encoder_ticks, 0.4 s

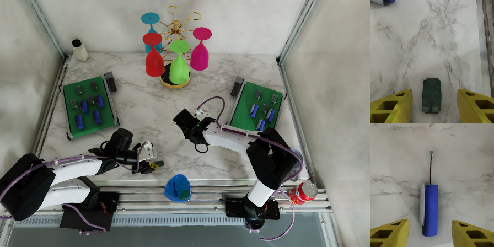R joints 50 97 58 -35 25 55, 283 -92 60, 49 -8 -87, -17 -99 -1, 39. L joints -33 67 14 7 34 31, 157 78 45, 14 -79 -60, -98 -18 1, 41. Camera -175 -30 946, 49 0 -87, 4 -100 3
2613,3148,2713,1653,2328,2673,39,1668,2814,2206,2124,2430,2399,41

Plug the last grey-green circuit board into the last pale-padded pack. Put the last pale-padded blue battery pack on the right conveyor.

2613,3151,2719,1636,2328,2672,40,1670,2813,2205,2125,2432,2401,42
